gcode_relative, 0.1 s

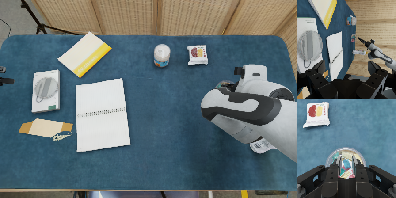R 598 -309 98, 53 0 -85, 0 -100 0, 22. L 552 534 161, 8 -96 -26, 3 -26 96, 85. Camera 234 -14 824, 37 3 -93, 7 -100 -1

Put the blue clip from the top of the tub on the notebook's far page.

T1 G91 G1 X0.0 Y0.0 Z0.0 A0.0 B0.0 C0.0 S21.9
T2 G91 G1 X0.1 Y-0.5 Z0.3 A0.0 B0.0 C0.0 S84.8
